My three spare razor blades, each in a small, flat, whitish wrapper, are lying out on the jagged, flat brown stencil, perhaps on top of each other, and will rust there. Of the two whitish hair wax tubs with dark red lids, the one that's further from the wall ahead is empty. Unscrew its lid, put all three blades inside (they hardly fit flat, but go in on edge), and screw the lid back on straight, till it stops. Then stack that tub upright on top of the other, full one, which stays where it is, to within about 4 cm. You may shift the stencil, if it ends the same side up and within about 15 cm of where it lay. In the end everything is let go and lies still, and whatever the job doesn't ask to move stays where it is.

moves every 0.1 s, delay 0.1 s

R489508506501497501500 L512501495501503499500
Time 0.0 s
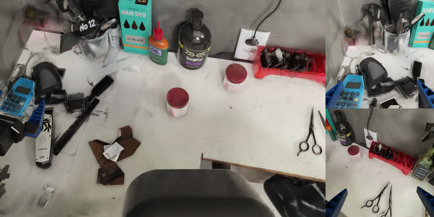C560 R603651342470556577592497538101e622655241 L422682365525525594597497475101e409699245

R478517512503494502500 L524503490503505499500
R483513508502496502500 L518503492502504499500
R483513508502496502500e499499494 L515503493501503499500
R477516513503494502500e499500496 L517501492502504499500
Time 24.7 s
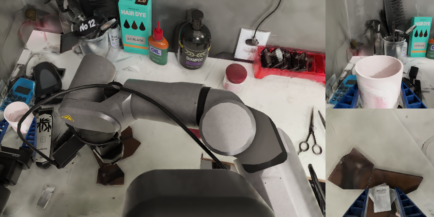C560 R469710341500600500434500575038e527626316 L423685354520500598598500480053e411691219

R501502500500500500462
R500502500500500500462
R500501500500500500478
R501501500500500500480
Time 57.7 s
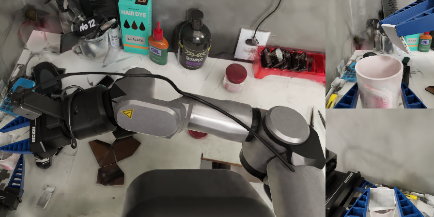C560 R420667330406532487486499599034e550653322 L420685332520500598598500480053e426683201

R486496500498501507490
R497504503498501504490
R502510504
R502511503
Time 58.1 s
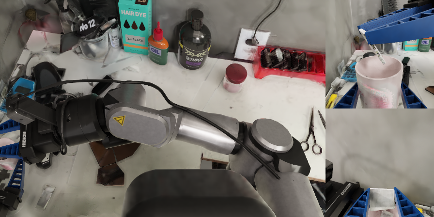C560 R416668329404524486486500599034e546661320 L420685332520500598598500480053e426683201

R501505502
R502503502
R503504503
R503504503
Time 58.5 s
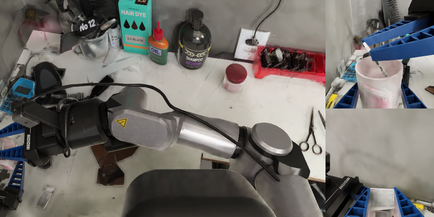C560 R416672329404523486486500599034e546663319 L420685332520500598598500480053e426683201

R503503503
R503503502e505497502
R503503502e505497502
R502503503
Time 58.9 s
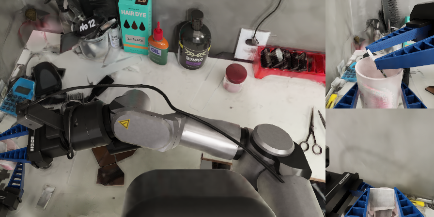C560 R417674329404523486486501599034e548664319 L420685332520500598598500480053e426683201

R501501502
R501500502
R501498502
R501497502
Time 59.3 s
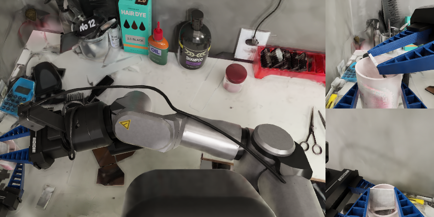C560 R418675329404523486486500599034e548664319 L420685332520500598598500480053e426683201

R501498503
R500498502
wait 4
R500500501500500501514
R500500500500500501509
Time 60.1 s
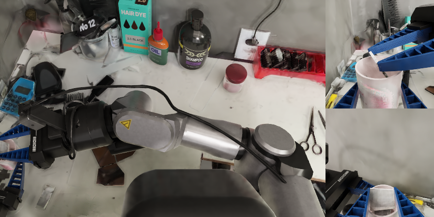C560 R418674330403522487486500599035e548664319 L420685332520500598598500480053e426683201

R500501500500500500506
hold
hold
hold
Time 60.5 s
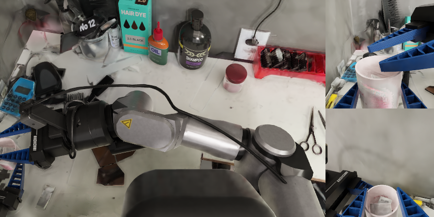C560 R418674330403522487487500599043e549664319 L420685332520500598598500480053e426683201

R512497501501502495500
R524494503501504490500
R532490507503505488500
R535493507504505486500
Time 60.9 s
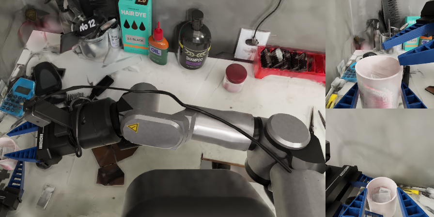C560 R424673331406531491491503600043e554656322 L420685332520500598598500480053e426683201

R526495506504503489500
R526498506501504490500
R532502508498506489500
R528501508499505491500e516487498 Le496495498
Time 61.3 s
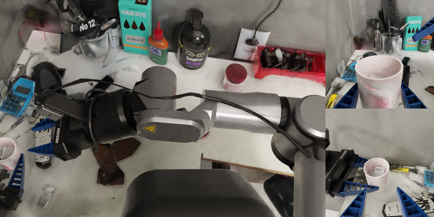C560 R437673333412547497499503600043e563642323 L420685332520500598598500480053e426683201

R527504508498506491506e514492498 L509501501500503500490e494496500
R531507509497507490506 L519503501500507500490
R529507510498506491500 L520502502500508500490
R528509509497506491505 L523503503500509500490
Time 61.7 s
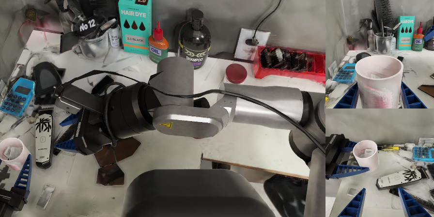C560 R449675337420559503509506599048e569636322 L425686332526500597597500474053e424683201

R531512509496506489505 L529504503500511500490
R529510509497506490500 L528503503500511500490
R529509510497507491500 L527503503500510500490
R532511510497507490500e509498497 L530503503500510500490
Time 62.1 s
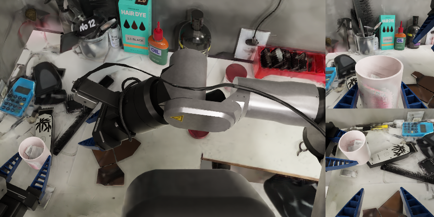C560 R461680341430571507519509598052e573633321 L436687333540501592592500460053e420684204

R529510510497506490500e507500498 L528502502500509500490
R528510509496506491508 L528501502500507500490
R531511511496507490508 L531501502501506500490e497506507
R529510511497507491500 L530500501501506499490e499507507
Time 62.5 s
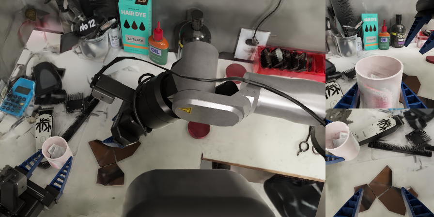C560 R474685344442581508529511595058e576631320 L448688334551501586586501449053e416685208

R529509510497507491500 L529500502500506499490
R532511510496507489500 L530500503500506500490
R529510510496506490500 L529499503501506500490
R529509511497507491507 L529500506501505499490
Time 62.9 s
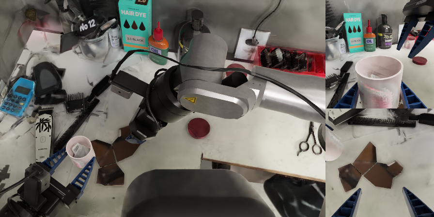C560 R486690348455589509540511591060e578629319 L460689335558501582582500442053e413687212

R532510511497507490507 L530500509500505499490
R529510510497507490500 L528500508500505500490
R529510510496507490505 L527500511501503500490e490509523
R531511510496507490505 L527500515e495513527
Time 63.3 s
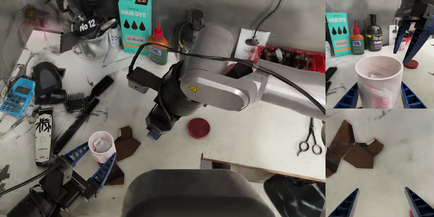C560 R499694352470595508550509586068e578627319 L471690338562501578578499438053e409690220

R528510509497506491500 L525500514501502500490
R528510509497506491500 L524501514501503501490
R528510509496506491500 L522501516
R524509508497505492500e494490500 L519499515
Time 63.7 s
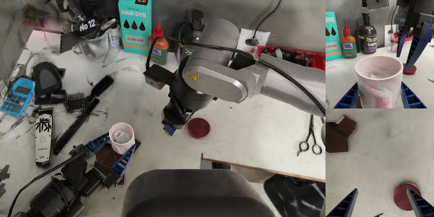C560 R512699356484599505559506581071e577627319 L482691344564501577577500436053e410696230

R516506505498504494500e494487499 L514499510501501499490
R514503506499503495507 L511500508
R512503505499503496507 L509501507
R511503503499503496500 L508500505
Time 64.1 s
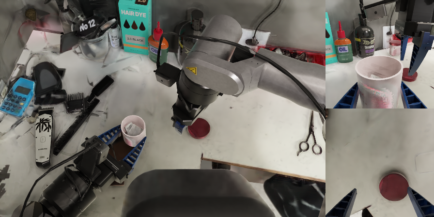C560 R519702358493600502564503577077e574624319 L488691349565500576576500435053e417702235

R509503502499502497500e494490499 L507500504
R507502503499501498500e494488498 L506500504
R507500504500501498500 L504500503
R504501502500501498500 L504500502500501500490
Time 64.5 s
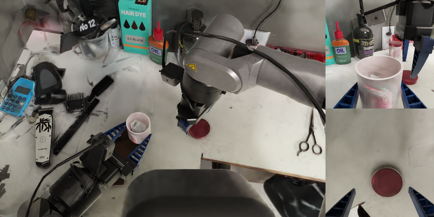C560 R523703359497600501566501575078e573622319 L490691350565500576576500435053e420704237

R504502501499501498500 L504500502
R504501502 L504500503
R505501502499502499500e495490498 L504500503
R503501500e495489498 L502500501
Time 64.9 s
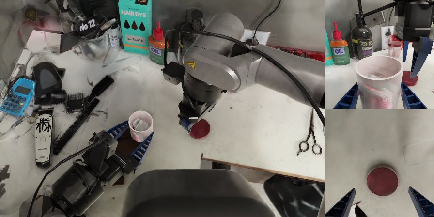C560 R524703359499600500567501575078e572621319 L491691351566501575575501434053e421705238

R502499502
hold
hold
hold
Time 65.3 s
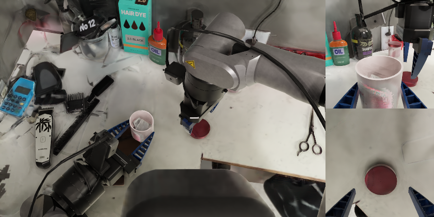C560 R525704360500600500567501574078e571619319 L491691351566501575575500434053e421705239

hold
hold
R500509500
R500518500
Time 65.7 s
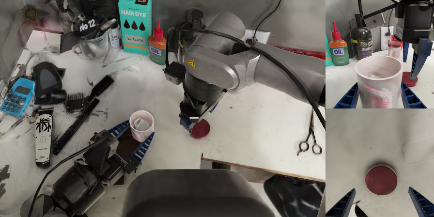C560 R525704360499600500567501574078e571619319 L491691351566500575575500434053e421705239

R501524498500500499492
R501524498500500499492
R501515498499499500460
R502506499499500500460
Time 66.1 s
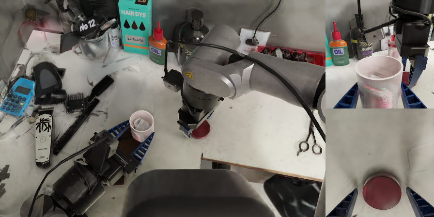C560 R524712360500600500567500574064e571622320 L491691351566500575575500434053e421705239

R501501500500500500460
R500501500500500500460
R500501500500500500460
R500500500500500500460
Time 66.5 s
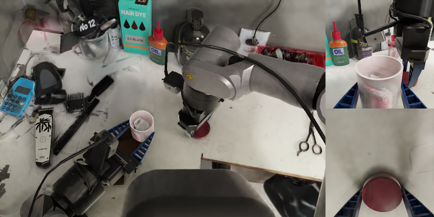C560 R525713360500600500567500574055e571623320 L491691351566500575575500434053e421705239

R500489500
R499478500
R493464499501495500490
R488457498501489500490
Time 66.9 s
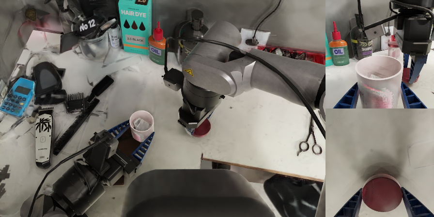C560 R524707359500600499566501575055e570620319 L491691351566500575575500434053e421705239

R482453497501485501490
R480453496501483501490
R475458494501483500490
R472464493500483500490
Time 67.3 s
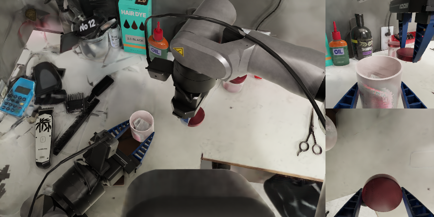C560 R516687357500600500545500589055e565613317 L491691351566500575575500434053e421705239

R473475493500483500490
R475483494501484501490
R475490492500483500490
R474493491500483500490
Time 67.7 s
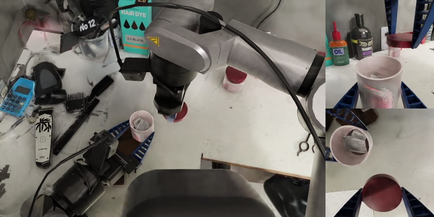C560 R507680354500600500523500597055e558611317 L491691351566500575575500434053e421705239

R475497492500485500490
R479499493500488500490
R483499494500491500490
R488499496500494500490
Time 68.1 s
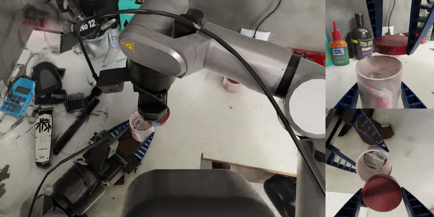C560 R497679351500600500503500600055e551610317 L491691351566500575575500434053e421705239

R491499497500495500490
R491500497500494500490
R492499497500495500490e492495496
R494499498500497500490e493494496
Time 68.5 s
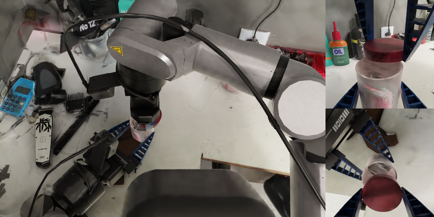C560 R493679350499600499495501600055e547610316 L491691351566500575575500434053e421705239

R496499500501497500490
R495500499500497500490
R495500498500497500490
R495499498500497500490
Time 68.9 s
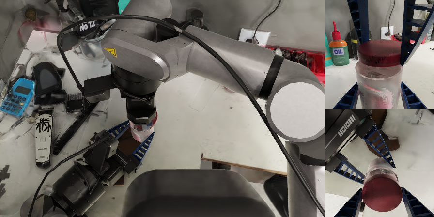C560 R491680350499600499491500600055e545609316 L491691351566500575575500434053e421705239

R496499498
R498499499
hold
hold
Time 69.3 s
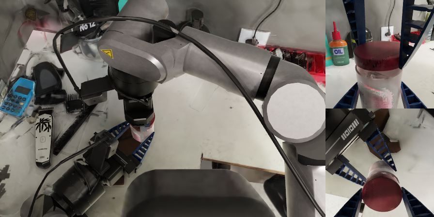C560 R490680349499600499488500599055e544610316 L491691351566500575575500434053e421705239

hold
R499500500
R498501500
R499504500
R500506500
R500507500
R501506500
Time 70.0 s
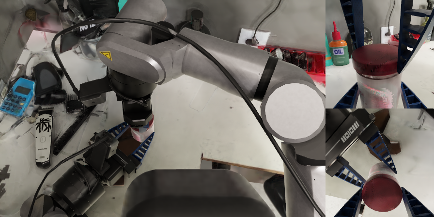C560 R489681349499600500488500599055e544610316 L491691351566500575575500434053e421705239

R501506500
R501505500
R501503500
R500502500500511500490
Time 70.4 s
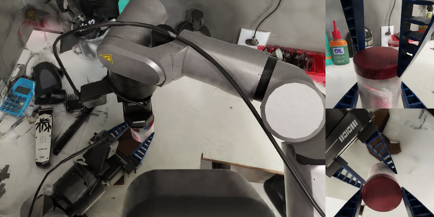C560 R490682349500600500488500599055e544610316 L491691351566501575575500434053e421705239

R500502499500522500490
R500501499500537500490
R500501499500550500490
R500501500500553500490
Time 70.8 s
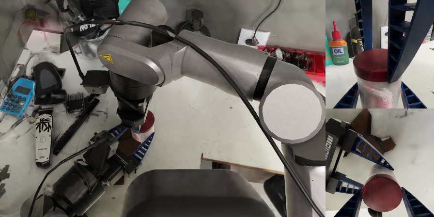C560 R490683349499600500534500594055e544609315 L491691351566501575575500434053e421705239

R500501500499553500490
R500501500499541500490e499504502
R500501500500529499490e500505503
R499502499500519500490
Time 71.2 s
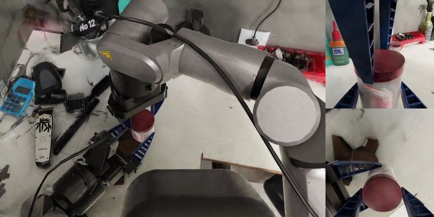C560 R490683349500600500587500550055e543609315 L491691351566500575575500434053e421705239

R499503499500512500490
R500503499500509500490
R500502499499508500490
R500501499499507500490
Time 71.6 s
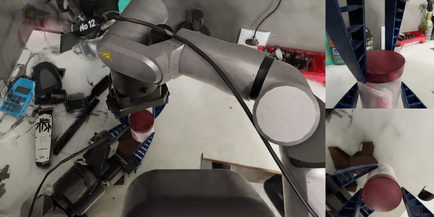C560 R490683349500600500595500533055e542609315 L491691351566501575575500434053e421705239

R499501499500507500490
R499502499500507500490
R500502499500506500490
R500501499500506500490
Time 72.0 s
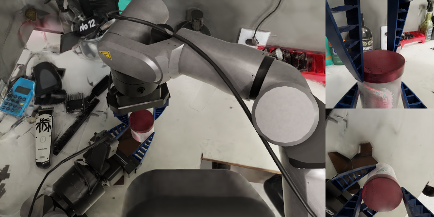C560 R490683349500600500597500522055e542608315 L491691351566501575575500434053e421705239

R500501499500507500490
R500501499499504500490
hold
hold
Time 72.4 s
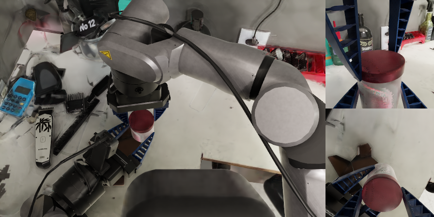C560 R490683349500600500599500515055e542608314 L491691351566501575575500434053e421705239

R500502499
R500500500
hold
hold
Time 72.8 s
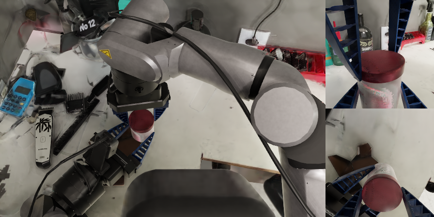C560 R490683349500600500599500515055e542608314 L491691351566500575575500434053e421705239

hold
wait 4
R500500500501480500490
R500500500501460500490
R500500500500452500490
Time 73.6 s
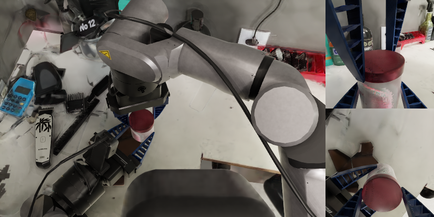C560 R490683349500600500593500537055e542609315 L491691351566500575575500434053e421705239

R500501500500448500490
R500501500500447500490
R500501500500447500490e505511506
R500501500500457500490e505509505
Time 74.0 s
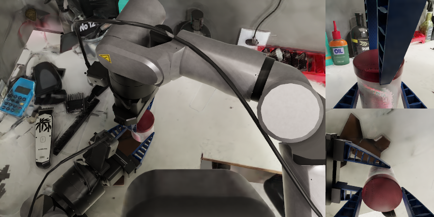C560 R490683349500600500537500593055e543611316 L491691351566501575575500434053e421705239

R500501500499467500490
R501500500500477500490
R500500500500485500490
R500500501500493500490
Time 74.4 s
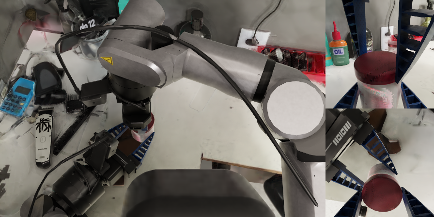C560 R490683349500600500492500600055e545614317 L491691351566500575575500434053e421705239

hold
R500500501
hold
R500500501
R500501500
hold
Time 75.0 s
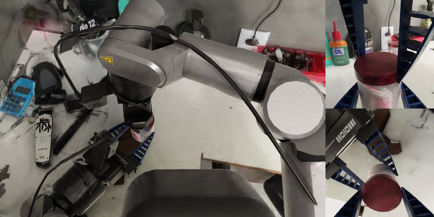C560 R490684349500600499488501599055e545614318 L491691351566500575575500434053e421705239

hold
hold
R500501501
R500500500
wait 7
R500500500500511500490
R500500500500522500490
R500501500500537500490
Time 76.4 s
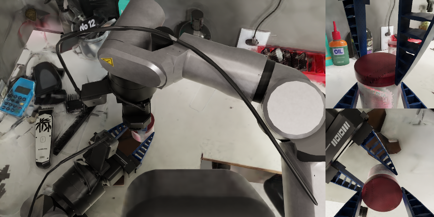C560 R490684349500600500501500600055e545614318 L491691351566500575575500434053e421705239

R500501500500550500490
R500501500500553499490
R500500500500553499490
R500500500500541500490
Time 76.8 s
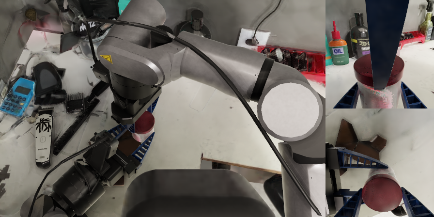C560 R490684349500600500576500564055e543612316 L491691351566501575575500434053e421705239

R500500500500529500490
R500500500500519500490
R500501500500513500490
R500501500500510500490
